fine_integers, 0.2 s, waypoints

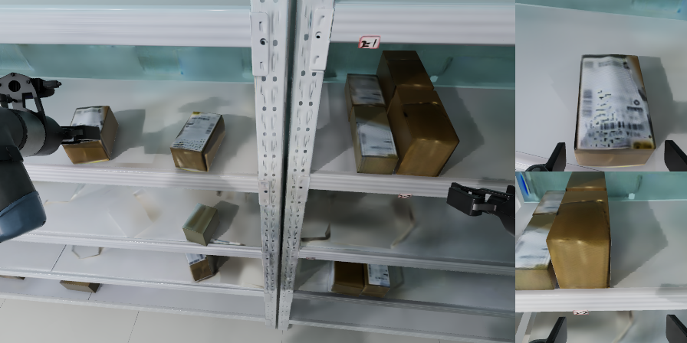R 448 -368 104, 82 1 -57, 2 -100 0, 87. L 523 432 83, 69 18 -71, 25 -97 0, 88. Camera 76 -43 530, 66 10 -75, 13 -99 -3
44806,-36811,10356,-27815,-248,-14466,8709,52345,43183,8332,-27907,-3587,-11607,8754

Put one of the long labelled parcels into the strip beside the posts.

44776,-36822,10419,-27773,-223,-14387,8757,53444,43439,7144,-27908,-3796,-11445,8760
